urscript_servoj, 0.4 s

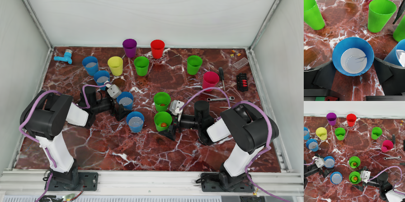R joints 25 98 18 58 -48 -17, 245 -60 51, 25 93 -27, -97 26 1, 90. L joints -13 105 29 53 45 17, 343 116 51, 48 -83 -28, -86 -51 1, 90. Camera -170 -6 923, 52 0 -86, 1 -100 1
servoj([0.4399, 1.7116, 0.3107, 1.0041, -0.8314, -0.2963]) # right
rq_move(1) # right
servoj([-0.2193, 1.8311, 0.5008, 0.9200, 0.7829, 0.2933]) # left
rq_move(1) # left

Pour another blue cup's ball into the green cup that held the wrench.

servoj([0.3396, 1.4787, 0.1624, 0.9456, -0.8342, -0.2922]) # right
rq_move(0) # right
servoj([-0.1343, 1.6467, 0.3502, 0.9279, 0.7862, 0.2958]) # left
